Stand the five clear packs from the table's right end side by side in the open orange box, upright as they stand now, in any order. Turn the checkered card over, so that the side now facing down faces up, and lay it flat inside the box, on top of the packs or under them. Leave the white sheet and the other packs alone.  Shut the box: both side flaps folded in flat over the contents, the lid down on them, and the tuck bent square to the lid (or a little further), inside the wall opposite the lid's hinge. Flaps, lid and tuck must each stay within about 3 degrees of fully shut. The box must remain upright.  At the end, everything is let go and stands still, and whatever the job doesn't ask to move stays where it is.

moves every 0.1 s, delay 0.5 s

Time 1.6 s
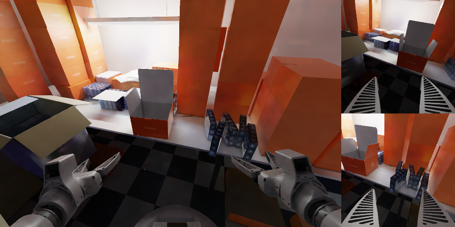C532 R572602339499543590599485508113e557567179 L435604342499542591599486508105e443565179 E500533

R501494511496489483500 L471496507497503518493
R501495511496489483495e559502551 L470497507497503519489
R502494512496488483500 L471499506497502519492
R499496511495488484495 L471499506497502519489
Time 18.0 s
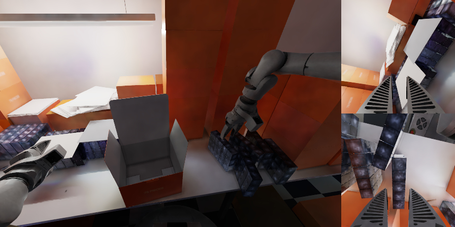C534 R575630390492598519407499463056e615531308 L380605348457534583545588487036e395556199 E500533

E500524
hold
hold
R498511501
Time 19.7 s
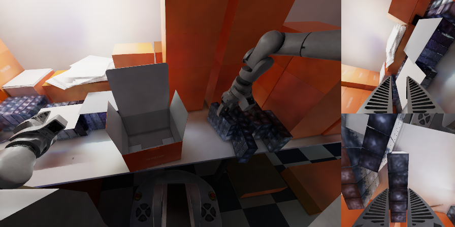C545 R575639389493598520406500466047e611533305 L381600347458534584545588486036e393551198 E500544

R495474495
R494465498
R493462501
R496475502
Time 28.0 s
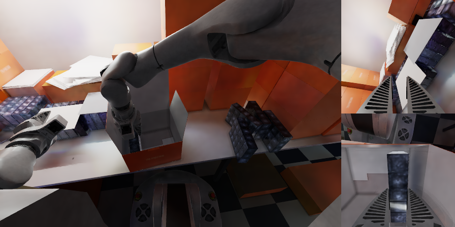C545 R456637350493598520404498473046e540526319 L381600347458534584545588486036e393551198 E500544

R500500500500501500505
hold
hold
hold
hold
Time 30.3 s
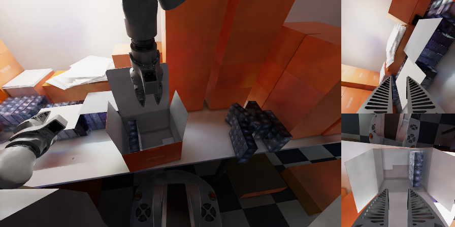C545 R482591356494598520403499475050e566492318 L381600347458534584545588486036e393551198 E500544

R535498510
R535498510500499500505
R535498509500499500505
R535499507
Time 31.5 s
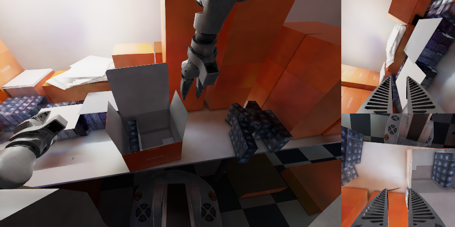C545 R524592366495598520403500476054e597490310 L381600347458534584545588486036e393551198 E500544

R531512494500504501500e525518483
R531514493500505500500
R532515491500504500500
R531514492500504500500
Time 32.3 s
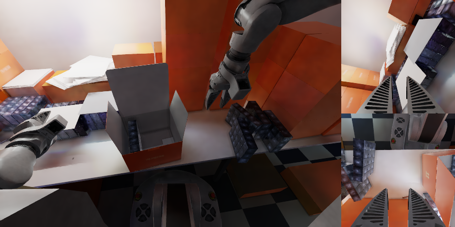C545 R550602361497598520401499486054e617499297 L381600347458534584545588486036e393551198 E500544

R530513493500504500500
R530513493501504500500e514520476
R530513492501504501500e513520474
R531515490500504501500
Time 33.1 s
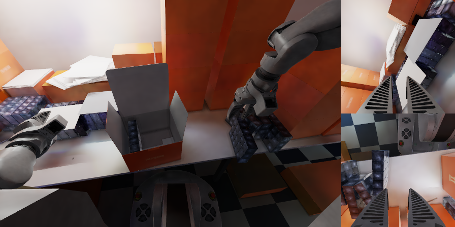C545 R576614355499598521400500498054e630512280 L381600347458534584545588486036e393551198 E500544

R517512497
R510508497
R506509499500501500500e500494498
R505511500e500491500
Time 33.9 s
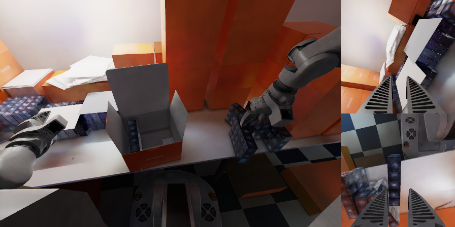C545 R591623351500598520400499505054e634520270 L381600347458534584545588486036e393551198 E500544

R503506501e499490502
R503506501e499489503
R504499509
R502499505
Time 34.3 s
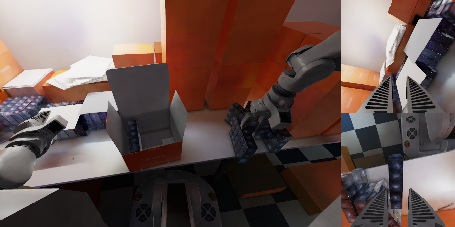C545 R593626352500598521400499506054e633518270 L381600347458534584545588486036e393551198 E500544

R501500502
hold
hold
hold
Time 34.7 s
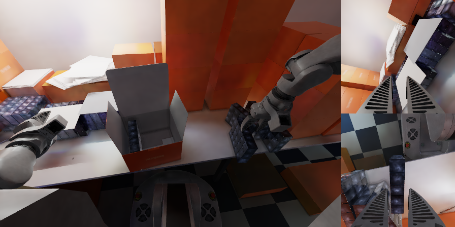C545 R593628352500598520400499506054e633516271 L381600347458534584545588486036e393551198 E500544

R501508502
R502516504
R502520503
R502519504
R500518505
R498517505
R498510503501500500491
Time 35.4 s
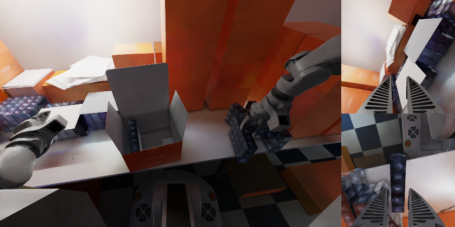C545 R594630353500598521400499506054e633516272 L381600347458534584545588486036e393551198 E500544

R499503502501500500491
R499499501500500500483
R499499500500500500483
R499499500500500500483
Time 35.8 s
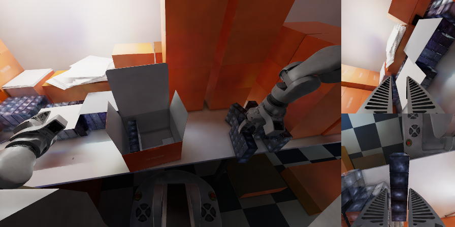C545 R595638355500598520400499506054e632516275 L381600347458534584545588486036e393551198 E500544

R499499501500500500491
R499499500500500500491
R496485500500500500491
R493472501
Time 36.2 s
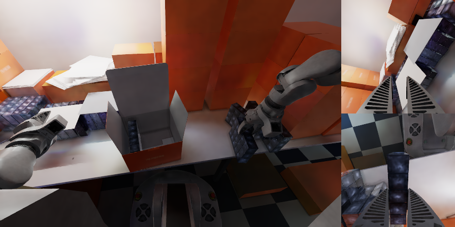C545 R595640355501598521400499506048e632517276 L381600347458534584545588486036e393551198 E500544

R491464503
R491463503
R494476503
R498490503
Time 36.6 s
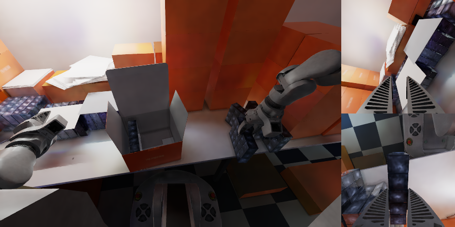C545 R595639355501598521400500506048e632516276 L381600347458534584545588486036e393551198 E500544

R500498501
hold
hold
R482482504500498500490
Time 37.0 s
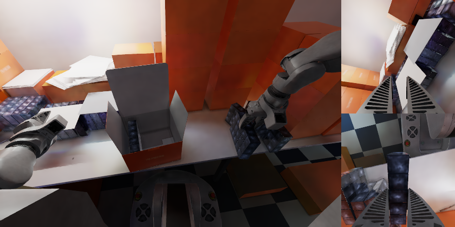C545 R592627355501598521400500506048e632514275 L381600347458534584545588486036e393551198 E500544

R465465508500495500490
R458457511501493500490
R460458510501493499490
R460458509500493499490
R460458509500493499490
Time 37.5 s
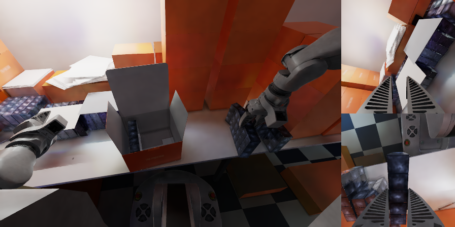C545 R590625355501598521400499506048e632512275 L381600347458534584545588486036e393551198 E500544

R462459510501494498490e479477522
R461459510501494498490e478479522
R461462508499494499490
R461462508499493499490
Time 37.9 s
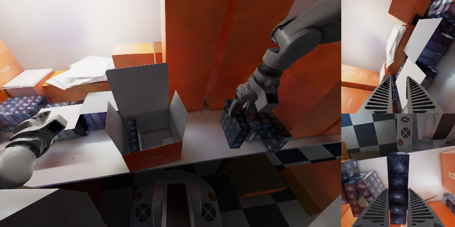C545 R573609359498598521400498498048e627502283 L381600347458534584545588486036e393551198 E500544

R461460510500493499490
R460459510501494499490
R460459510501494499490
R459459510501493499490
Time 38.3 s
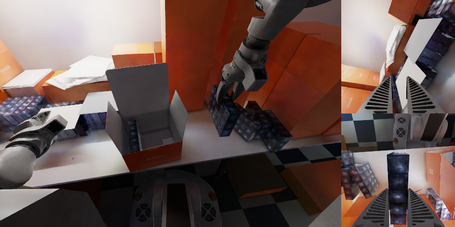C545 R556591362497598521401499490048e618492292 L381600347458534584545588486036e393551198 E500544

R463469507501495499490
R467478503500497499490
R478487500
R476492498501498499490
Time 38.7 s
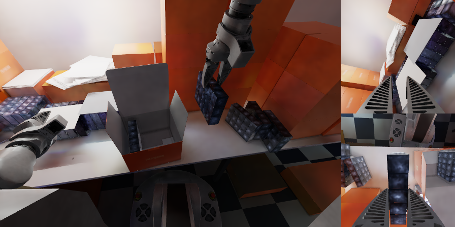C545 R539575366495598520402498481048e606483300 L381600347458534584545588486036e393551198 E500544

R470493495e475486501
R464495494e471485501
R466498494
R466501493
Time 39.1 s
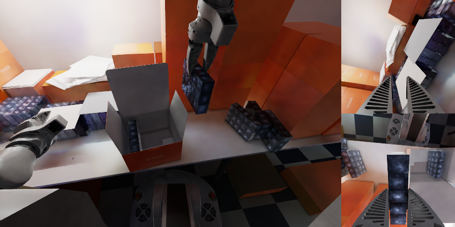C545 R525563367494598520403499476048e593477304 L381600347458534584545588486036e393551198 E500544

R466501492
R467506492
R467512492
R472521493e476500503
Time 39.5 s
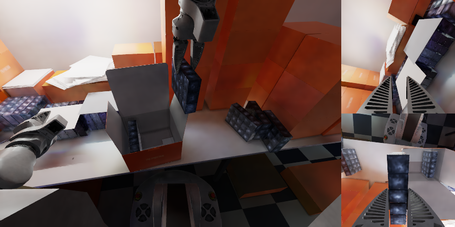C545 R512561365494598520403499474048e584472305 L381600347458534584545588486036e393551198 E500544

R476527494e479503504
R486533496
R492537498
R498539500
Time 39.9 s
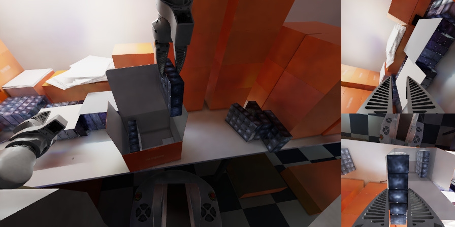C545 R499562361494598521403500474048e575471306 L381600347458534584545588486036e393551198 E500544

R501539501
R502539501
R502540500e501522513
R502539500e502524514
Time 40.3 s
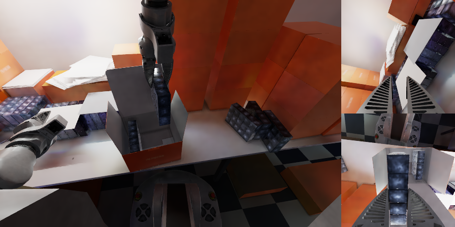C545 R490572359493598521403499474048e568472308 L381600347458534584545588486036e393551198 E500544

R501538499
R501538500
R503539501
R503539500
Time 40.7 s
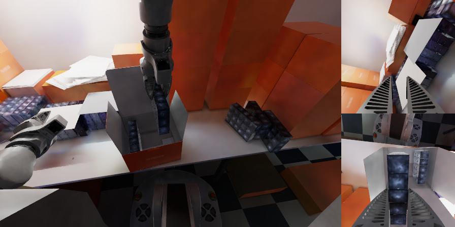C545 R489587359494598521403499474048e567477311 L381600347458534584545588486036e393551198 E500544

R503539500
R504539500e501526510
R505539501e502528510
R506539500
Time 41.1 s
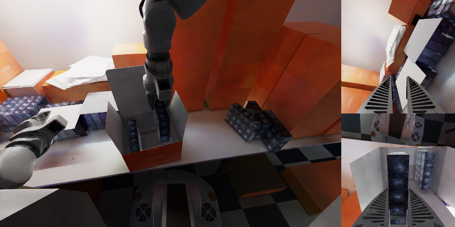C545 R489601359494598521403499474048e567485315 L381600347458534584545588486036e393551198 E500544

R506536501
R504524500
R503519501
R504520503
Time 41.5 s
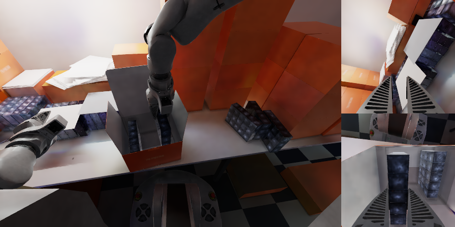C545 R490616360494598521403500474048e566493319 L381600347458534584545588486036e393551198 E500544

R504520502
R503516502
R503511502e502512502
R502510502e502511502
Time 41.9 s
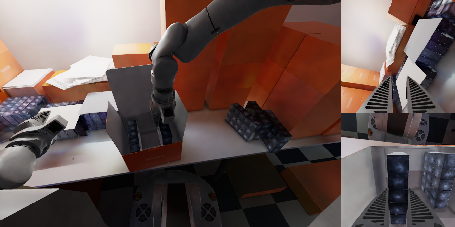C545 R492627359494598520403499474048e566500321 L381600347458534584545588486036e393551198 E500544

R501509501
R500507502
R500507503
R501507503
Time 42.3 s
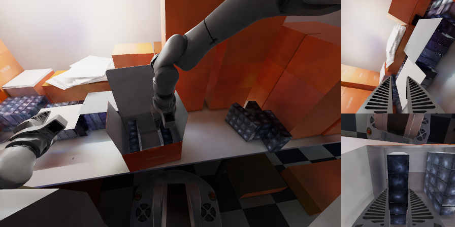C545 R493633360494598520403499474048e566504322 L381600347458534584545588486036e393551198 E500544

R502508502
R502507502
R502505502
R502503502
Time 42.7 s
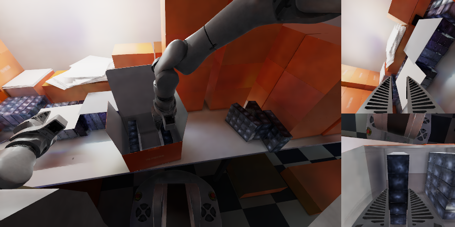C545 R493636360494598520403499474048e566507322 L381600347458534584545588486036e393551198 E500544

R502502502
R502502502
R501502501
hold
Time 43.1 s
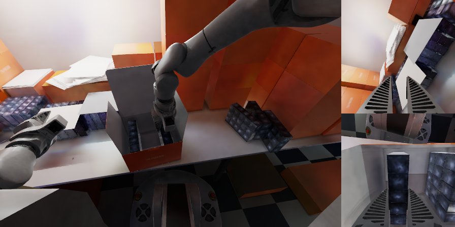C545 R492637360494598520403499474048e566508322 L381600347458534584545588486036e393551198 E500544

hold
hold
hold
R500500500500500500514
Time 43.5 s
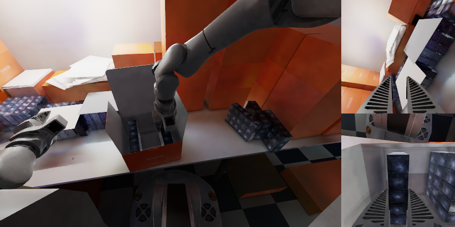C545 R493638360494598521403499474048e566508322 L381600347458534584545588486036e393551198 E500544

R500500500500500500505
hold
hold
hold
hold
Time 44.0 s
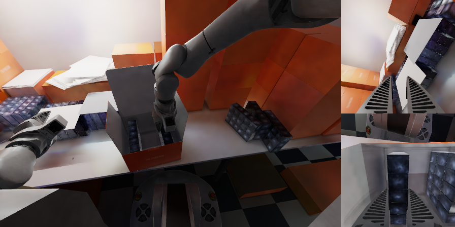C545 R493638360494598521403500474048e566508322 L381600347458534584545588486036e393551198 E500544

hold
R500480500
R500460500
R498444499
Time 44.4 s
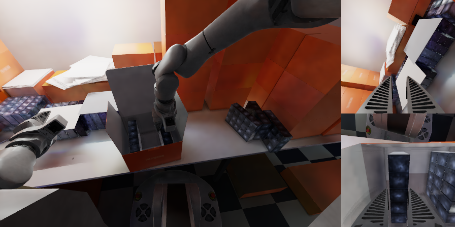C545 R493638360494598521403500474052e566507322 L381600347458534584545588486036e393551198 E500544

R499440499
R498437500e513475492
R498436500e512479492
R509441501
R517442504
R524457506
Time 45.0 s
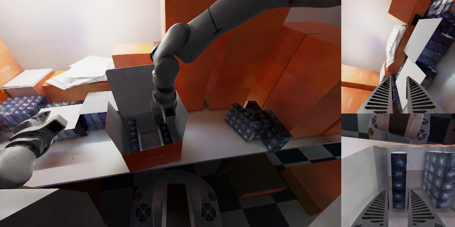C545 R493623360494598521403500474052e568499321 L381600347458534584545588486036e393551198 E500544

R529472507
R523486504e520499495
R525492506e520504496
R529496506
